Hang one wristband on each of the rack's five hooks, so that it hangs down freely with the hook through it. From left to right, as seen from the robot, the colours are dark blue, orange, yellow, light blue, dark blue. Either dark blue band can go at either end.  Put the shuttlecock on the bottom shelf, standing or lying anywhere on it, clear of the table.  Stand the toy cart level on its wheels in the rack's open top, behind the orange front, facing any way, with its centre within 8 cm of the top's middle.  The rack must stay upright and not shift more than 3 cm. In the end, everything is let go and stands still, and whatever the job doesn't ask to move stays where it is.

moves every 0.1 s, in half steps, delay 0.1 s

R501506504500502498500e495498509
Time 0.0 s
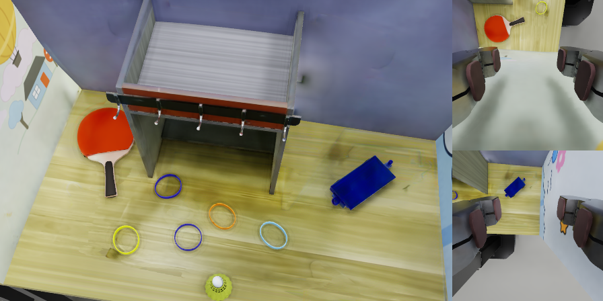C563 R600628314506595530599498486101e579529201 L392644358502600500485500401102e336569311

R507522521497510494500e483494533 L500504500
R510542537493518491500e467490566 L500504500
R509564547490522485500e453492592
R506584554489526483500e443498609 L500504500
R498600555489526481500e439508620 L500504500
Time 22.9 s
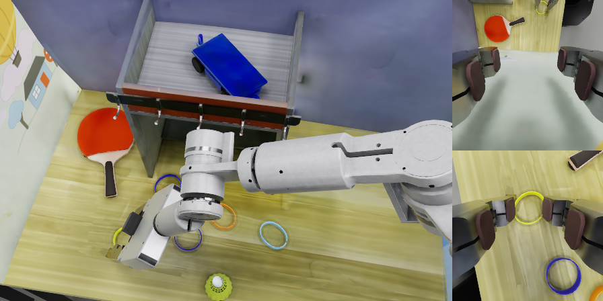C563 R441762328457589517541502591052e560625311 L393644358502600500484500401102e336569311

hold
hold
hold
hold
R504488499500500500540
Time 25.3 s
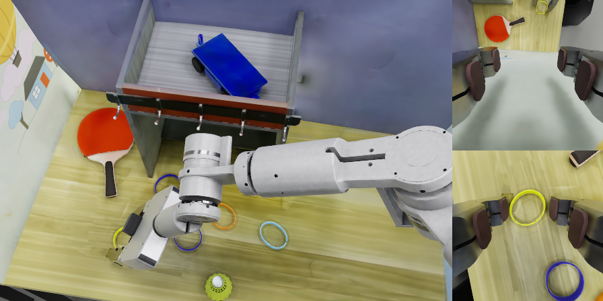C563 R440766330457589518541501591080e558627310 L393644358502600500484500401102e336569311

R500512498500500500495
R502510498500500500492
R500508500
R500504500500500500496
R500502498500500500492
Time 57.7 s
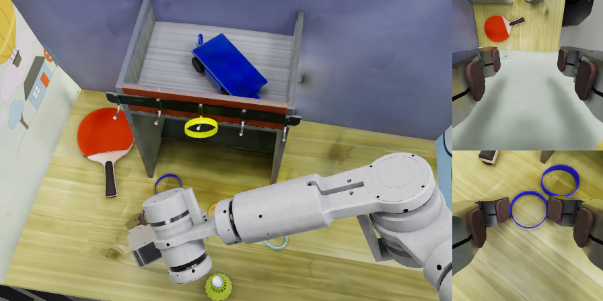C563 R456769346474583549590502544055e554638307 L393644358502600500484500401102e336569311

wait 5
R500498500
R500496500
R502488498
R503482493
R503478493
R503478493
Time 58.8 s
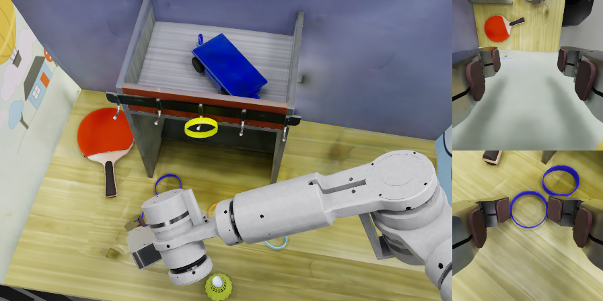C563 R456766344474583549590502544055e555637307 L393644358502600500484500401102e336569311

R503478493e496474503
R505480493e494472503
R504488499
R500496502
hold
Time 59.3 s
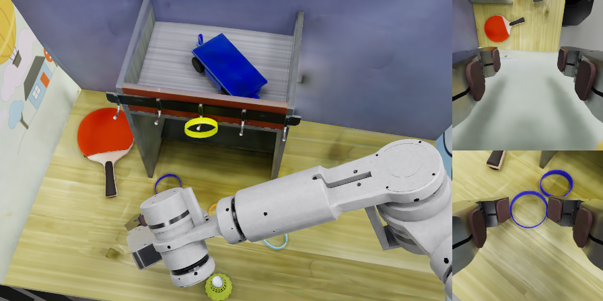C563 R457762343474583549590502544055e555631309 L393644358502600500484500401102e336569311

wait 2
R507494503500502498500e500492500
R524478511500506498500e507474505
R544456522498510498500e520446513
R563434531497514496500e528420514
R580412537497518496500e534396511
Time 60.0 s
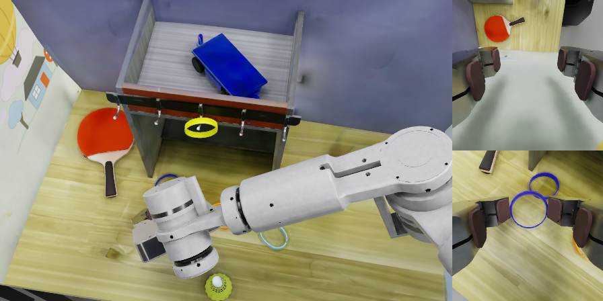C563 R466754346480585549593501537055e558620309 L393644358502600500484500401102e336569311

R592390533497520496500e541376506
R597374524499522496500e542362494
R597364510499522496500e539354478
R594360494499522496500e541352464
R588360481501522496500e537358450
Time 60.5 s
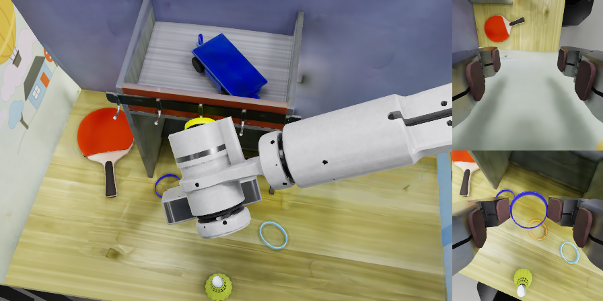C563 R492722348493587549598498517055e568587306 L393644358502600500484500401102e336569311

R582366468502522498500e535364436
R572378457502520498500e534376430
R562396454502516498500e528396429
R550418454502512500500e525416436
R537442466502510500500e519442449
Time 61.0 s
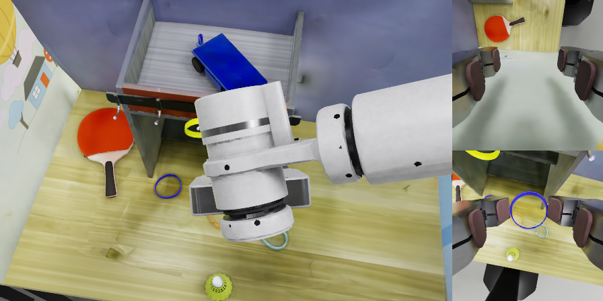C563 R510693336503587549600496500056e575558292 L393644358502600500484500401102e336569311

R521464479e509466468
R507486493e504486487
hold
hold
hold
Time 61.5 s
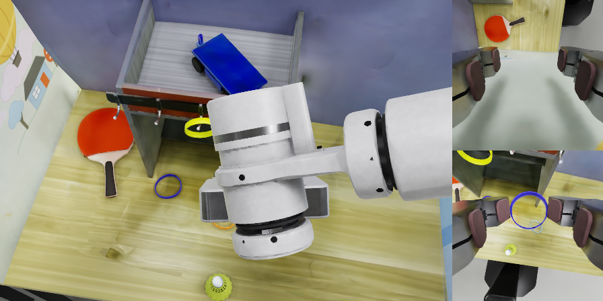C563 R513689333505587550600496498056e578550284 L393644358502600500484500401102e336569311

hold
R522474513504510501500e507480479
R557426532515530508500e517446439
R562416533520534509500e518442431
R533456517510516502500e509470462
R507490505
hold
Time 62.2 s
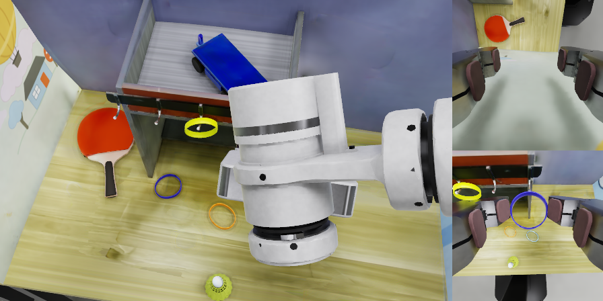C563 R522676338511582557598501480056e580542275 L393644358502600500484500401102e336569311

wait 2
R504504512
R505508521
R502506516e493486477
R502508514e487480470
R512506525
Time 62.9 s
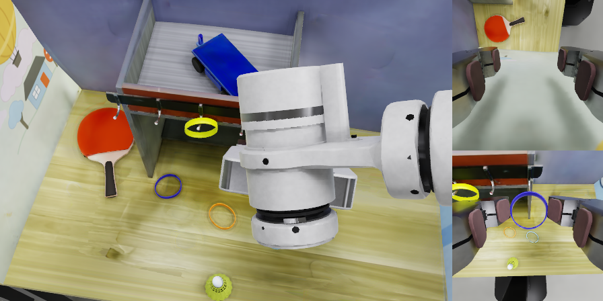C563 R523677342511582556598501480056e579542275 L393644358502600500484500401102e336569311

R506504515
R504508516
R505510521e494494489
R504506514e491488481
R507510509
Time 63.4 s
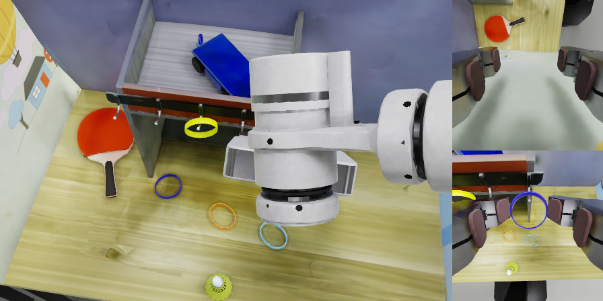C563 R524680346511582556598501480056e578541273 L393644358502600500484500401102e336569311

R501524504
R500520502
R500516502
R501516504
R501518504e490500499
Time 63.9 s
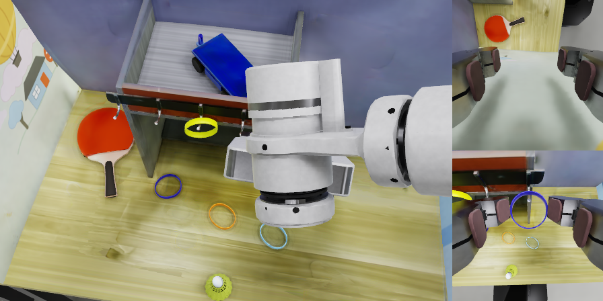C563 R524684347511582556598501479055e575542274 L393644358502600500484500401102e336569311

R501520506e490502499
R503522508
R503524508
R501520506
R500506500500500500523
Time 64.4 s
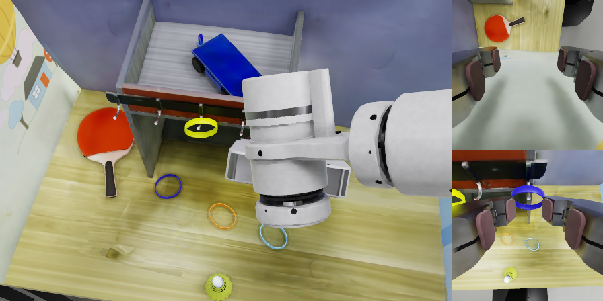C563 R525689349511582556598501480053e572543275 L393644358502600500484500401102e336569311

R500498498500500500521
R499490492500500500510
R498484484500500500505
R496480484e513492492
R496478484e513492490
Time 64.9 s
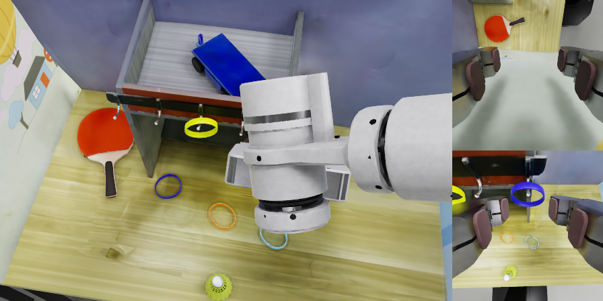C563 R525688347511582556598501479078e573542274 L393644358502600500484500401102e336569311

R495480482500500502525
R497480482500500502523
R498478484500500500507
R496478484
R497488490
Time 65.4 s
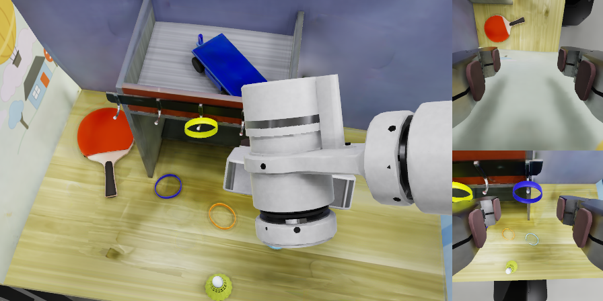C563 R524683342511582556598501479101e575540271 L393644358502600500484500401102e336569311

R498496498e496494488
Re497494490
hold
hold
hold
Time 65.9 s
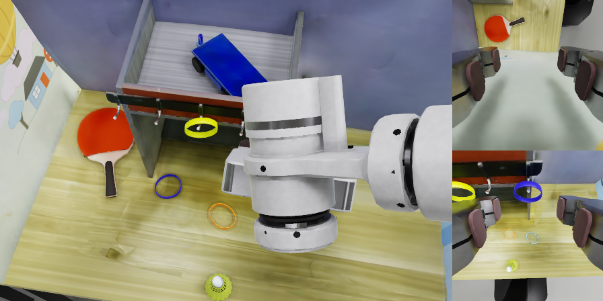C563 R523681341510582556598502479101e575540270 L393644358502600500484500401102e336569311

R502518502496504503500e500508512
R504564501487516508500e497530545
R508624499474530514500e490562582
R509670495466540517500e485592605
R512702486466548517500e481618616
R512714472468548515500e478636608
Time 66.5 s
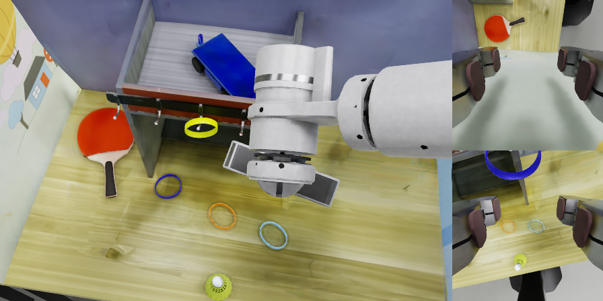C563 R525715341512593533586506450101e572557288 L393644358502600500484500401102e336569311

R512712460470546513500e479642592
R512690456475542508500e478634570
R508648460482530505500e481610547
R502590473490516503500e490568526
R500534486496506501500e495526509
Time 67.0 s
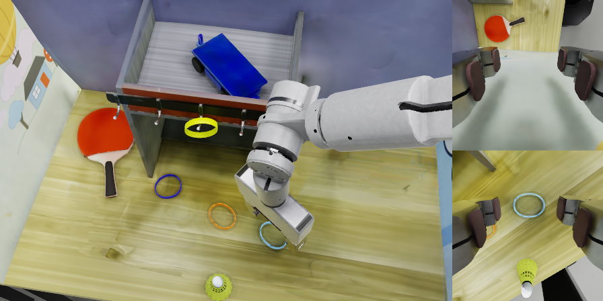C563 R527756332512599511567500426101e567585306 L393644358502600500484500401102e336569311

R501506496
R500500500
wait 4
R498514502e499512504
R497536507e493532509
R497540505e491534507
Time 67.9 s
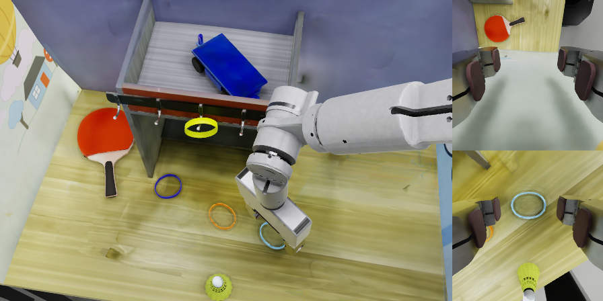C563 R527761332512599510565500424101e566589307 L393644358502600500484500401102e336569311

R498520500e494516503
R500506498
R500500500
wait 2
R504510501500500500485
R506518501500500500485
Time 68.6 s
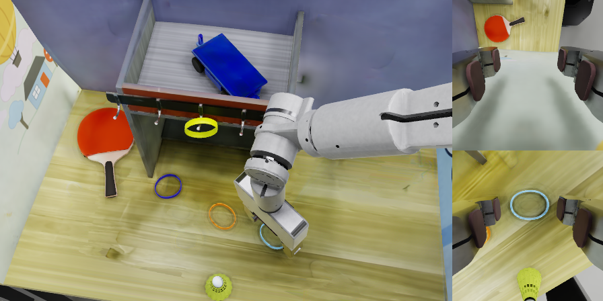C563 R526765332512599510565500424092e566593308 L393644358502600500484500401102e336569311

R506516501
R502512502e513520508
R500512500e516522510
R497510496498500500492
R500506498
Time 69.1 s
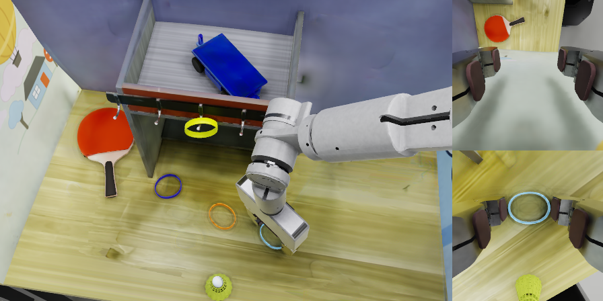C563 R527768333512599510566499425077e567597310 L393644358502600500484500401102e336569311

R500504500500500500494
R500502500500500500491
hold
R500500500500500500494e511506504
Re511506504
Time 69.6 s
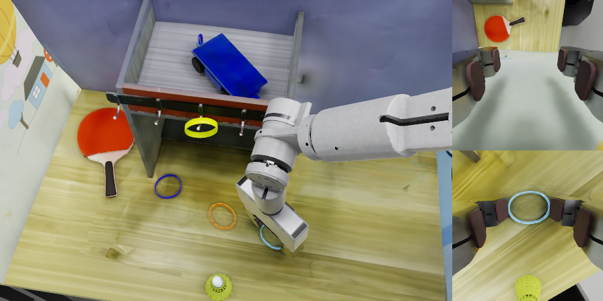C563 R527769332513599510566499425065e567598310 L393644358502600500484500401102e336569311

hold
R502500500500500500507
hold
hold
hold
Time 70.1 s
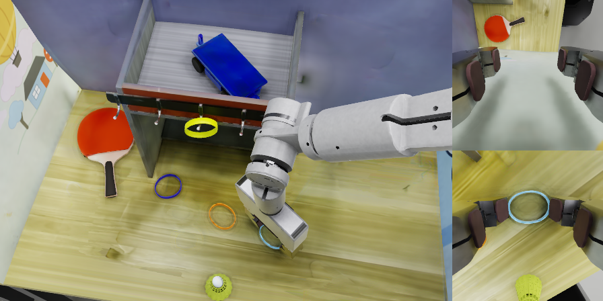C563 R527769332512599510566499424061e568599310 L393644358502600500484500401102e336569311

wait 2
R500498500
hold
R498488500
R498480498e517498504
R498478498e521498503
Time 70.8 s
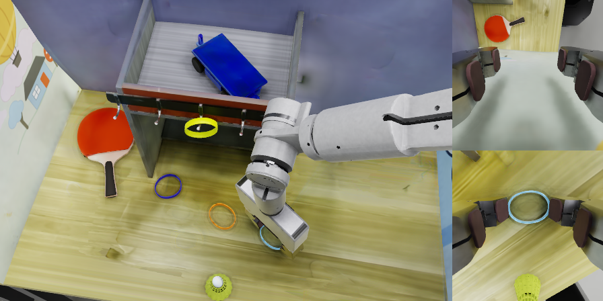C563 R527767332513599510566499425062e569598310 L393644358502600500484500401102e336569311

R495478497
R496476499
R496478499
R498488498
R500496500
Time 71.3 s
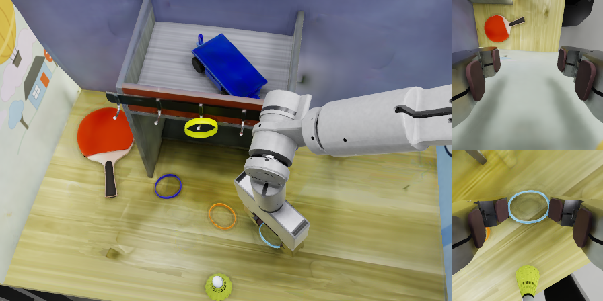C563 R526763331512599510566499425062e571596310 L393644358502600500484500401102e336569311

hold
hold
R493478509502496500500e499484496
R474426528508486499500e494448485
R450360548518474497500e487404468
R435306554526462496500e484374446
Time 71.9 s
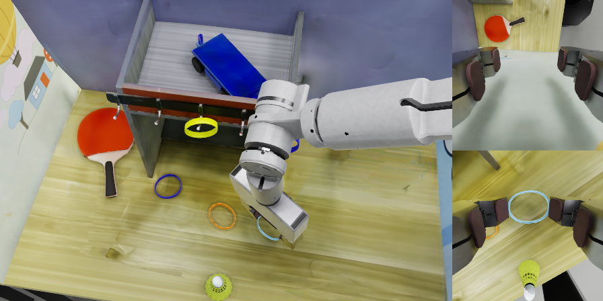C563 R523751335512598515571501430062e570588307 L393644358502600500484500401102e336569311

R426276545529454492500e479358424
R432266530534452485500e472360405
R439280509536452483500e473374397
R451308495534456481500e477394396
R466354487526466482500e479424412
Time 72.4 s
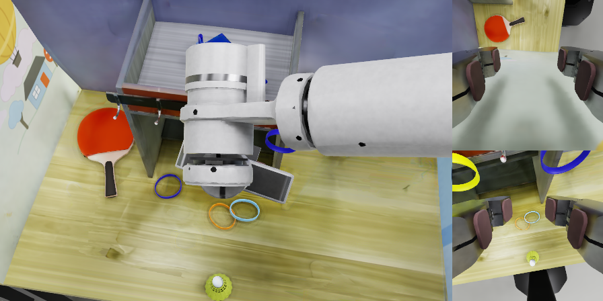C563 R505690343510587549596505471063e565555286 L393644358502600500484500401102e336569311

R480412489517482489500e486458445
R491466495508494497500e493484479
R498494498
hold
hold
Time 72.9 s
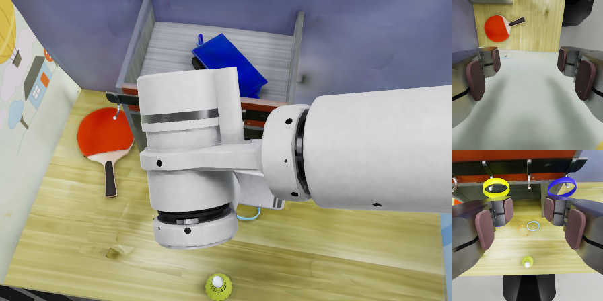C563 R503679341510582556598502480062e562546276 L393644358502600500484500401102e336569311

hold
hold
hold
R500500500500500498540
R500500500500500498540
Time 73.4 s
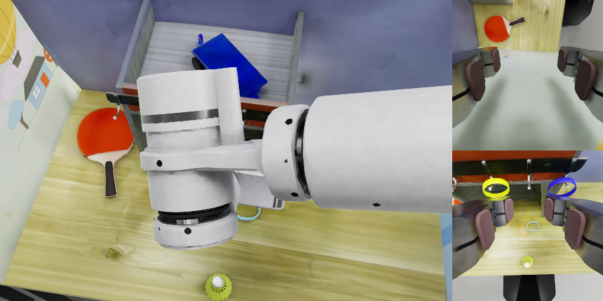C563 R503679341510582556598502480073e562546276 L393644358502600500484500401102e336569311

R498500500500500500516
hold
hold
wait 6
R507530507498492498500e511514521
R516598514491476495500e530546564
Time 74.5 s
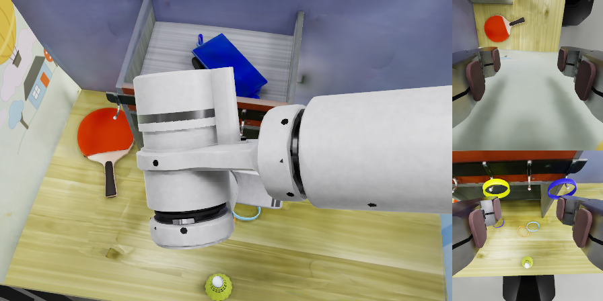C563 R503680342510582556598501481101e562547278 L393644358502600500484500401102e336569311

R520652501485466494500e542576591
R518634483485472496500e533568574
R510566482492488499500e515534534
R503514493
hold
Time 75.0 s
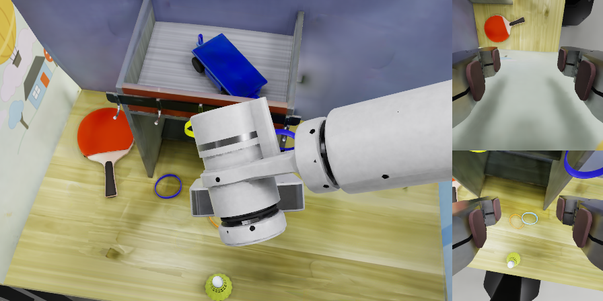C563 R507705341502587550600497501101e569560292 L393644358502600500484500401102e336569311

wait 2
R503510508e503508508
R507544521498492500500e512528525
R513586530496484501500e523554545
R523624529496480501500e531580558
R528654510492476501500e533598562
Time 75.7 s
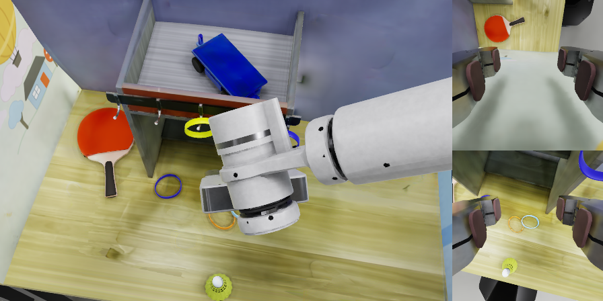C563 R508717347497587550600498509101e572567298 L393644358502600500484500401102e336569311

R531662479488474500500e534602554
R530654459486474500500e531596544
R527630448486478500500e525582533
R518580461492486499500e515552518
R509532480496494499500e505522507
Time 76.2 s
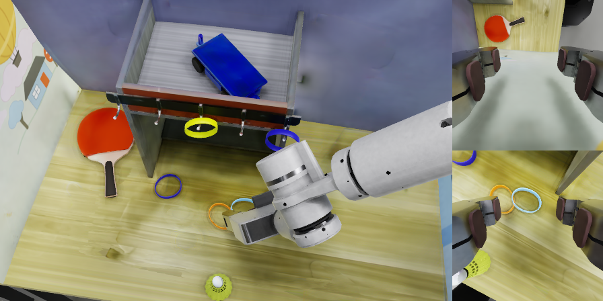C563 R515756340487591538595501532101e580590309 L393644358502600500484500401102e336569311

R501506494
hold
hold
hold
R496506511500500500460
R493512519500500500460
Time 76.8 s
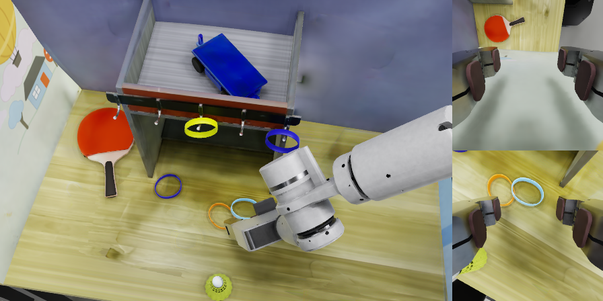C563 R515756340486592538594501533082e581592310 L393644358502600500484500401102e336569311

R493514521500500500460
R493516519500500500465
R493514521e507528507
R493514519e509530509
R491516520
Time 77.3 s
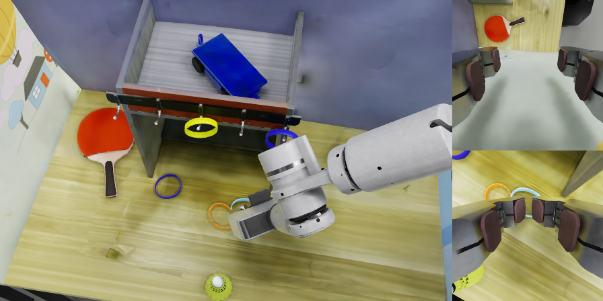C563 R513760345486591538594500533021e581596311 L393644358502600500484500401102e336569311

R491516522
R493514519
R493514519
R496520511
R498528502e505536507
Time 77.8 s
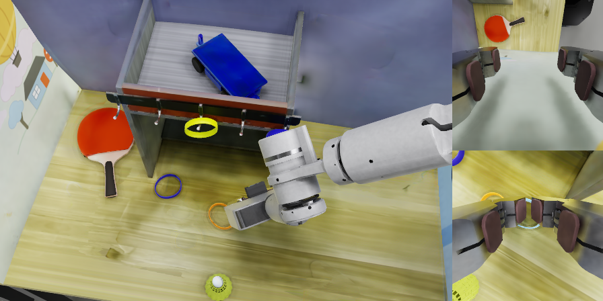C563 R511764351486591538594500533021e581601312 L393644358502600500484500401102e336569311

R500520498e511532504
R499516496
R500516500
R505512495
R507506493
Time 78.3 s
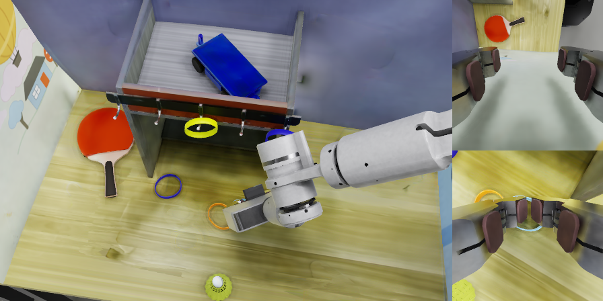C563 R511768351486591538594501533020e582607313 L393644358502600500484500401102e336569311

R514504488
R520502483e520506501
R522500483e524506500
R522502483
R522502483
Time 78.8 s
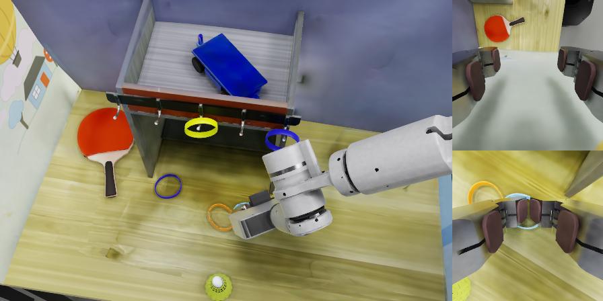C563 R514769348485591538594501533020e585608314 L393644358502600500484500401102e336569311

R522500483
R522500483
R522500483
R524500482
R522502485
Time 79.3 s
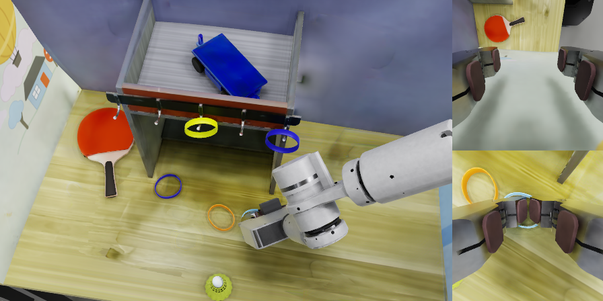C563 R519769343485591538594501533020e589607313 L393644358502600500484500401102e336569311

R522502483
R524500482
R522500485
R520500485
R522502483
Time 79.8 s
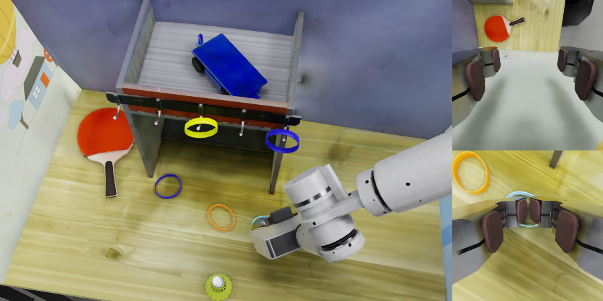C563 R525769338485591538594501533020e593607313 L393644358502600500484500401102e336569311

R522502485
R515500490
R504492497
R498484502
R496480503e488474498
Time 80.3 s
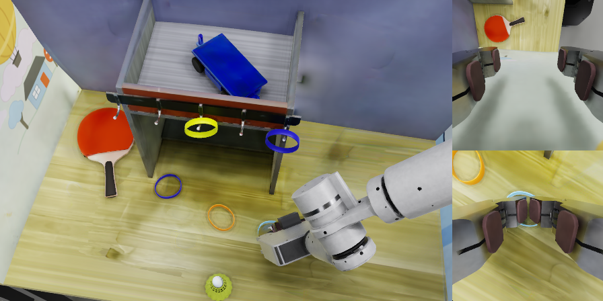C563 R529768336486592537594501533020e595606313 L393644358502600500484500401102e336569311

R497480505e487472496
R500480500500500500540
R505480493500500500540
R507480491500500500540
R506482489500500500540
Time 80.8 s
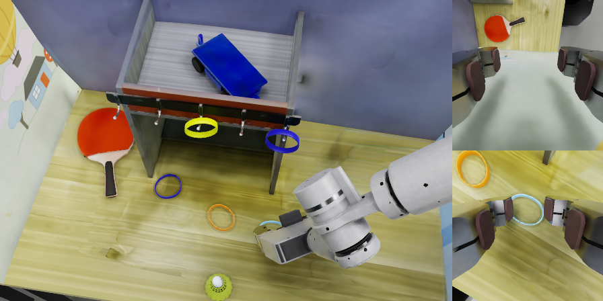C563 R529763335486592537594501533070e595600312 L393644358502600500484500401102e336569311

R506484489500500500523
R507482491500500500505
R503488495e493484497
Re490492499
hold
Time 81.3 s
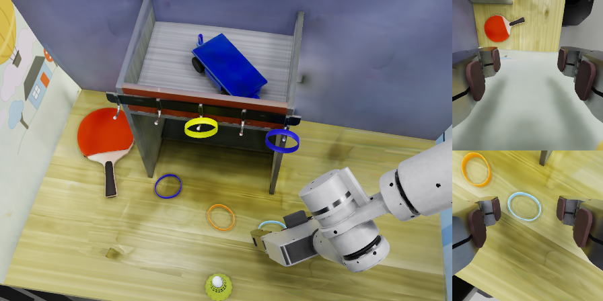C563 R530759333486592537594501533101e596596311 L393644358502600500484500401102e336569311

hold
hold
R496502503e494500501
R485504506502494502500e486496500
R469506511503484504500e476488500
R460508514503476504500e467478497
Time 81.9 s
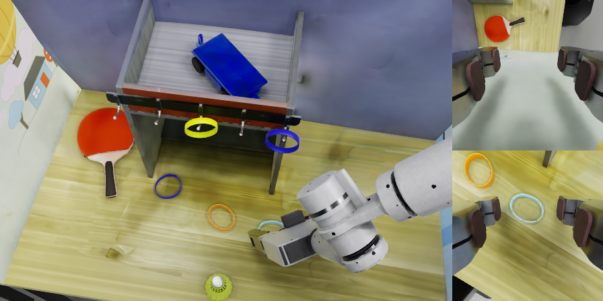C563 R526760334482591537593503538101e592594310 L393644358502600500484500401102e336569311

R452508519502470502500e455474495
R452508515502466502500e448470492
R456506515502462500500e442468488
R469508507501458496500e439466485
R479504505501456496500e435466481
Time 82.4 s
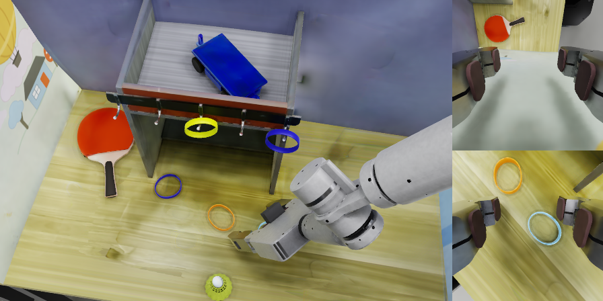C563 R515762337471590531577503564101e581588308 L393644358502600500484500401102e336569311

R496504499499454492500e436466477
R514500496496456488500e438468475
R528496498496458484500e439470473
R540492498495460482500e439474473
R546488499496466484500e446478474
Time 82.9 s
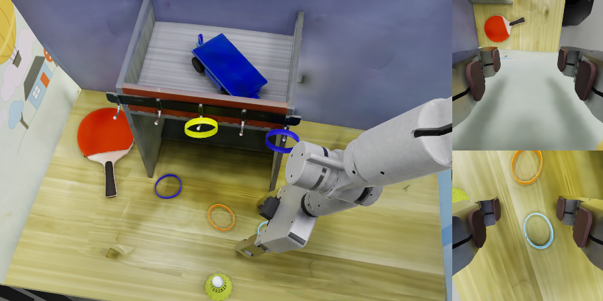C563 R517762335470595512541501591101e564580302 L393644358502600500484500401102e336569311

R553484502496472484500e454482477
R549484505498478484500e465486479
R539486502498484488500e473490484
R522490501499490494500e485496492
R509496505e495498497
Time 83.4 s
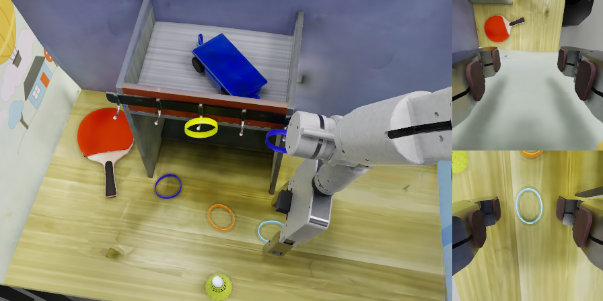C563 R528759335479598505524500597101e555576298 L393644358502600500484500401102e336569311

hold
hold
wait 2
R498514498e497512505
R493538497e494532513
R493542495e494536515
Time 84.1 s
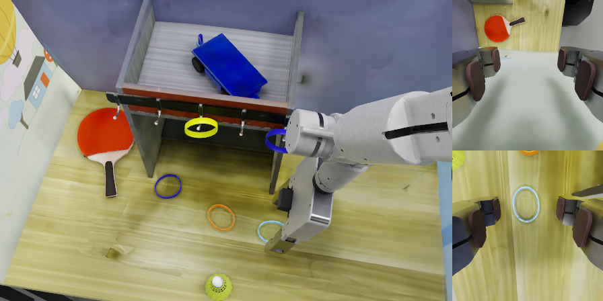C563 R528760336480598505523500597101e554577297 L393644358502600500484500401102e336569311

R497522494e497518509
R500506498
hold
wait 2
R498504500500500500468
R498508500500500500468
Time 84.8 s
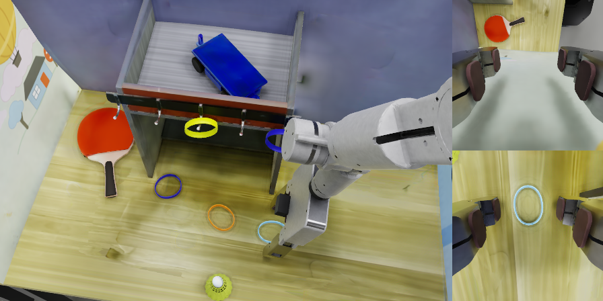C563 R527765335480598505523500597067e553581299 L393644358502600500484500401102e336569311

R498508500
R498508498e475510494
R498508498e473510492
R500506502
R500506500
